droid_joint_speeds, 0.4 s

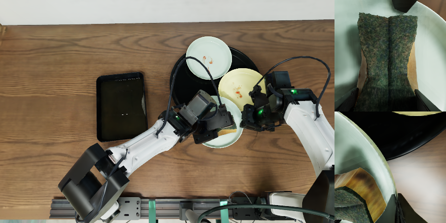R joints 1 87 59 -59 -19 11, 262 -191 102, 3 31 -95, -16 -94 -31, 3. L joints -47 98 61 -18 18 25, 253 -91 99, 15 -59 -79, -97 -23 -1, 49. Camera 37 44 866, 34 2 -94, 0 -100 -2

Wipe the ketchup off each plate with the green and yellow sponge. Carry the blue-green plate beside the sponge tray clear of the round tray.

[-0.01, 0.00, -0.01, 0.01, -0.02, 0.00, 1.00, 0.19, 0.29, 0.37, -0.15, 0.13, 0.15, 0.95]
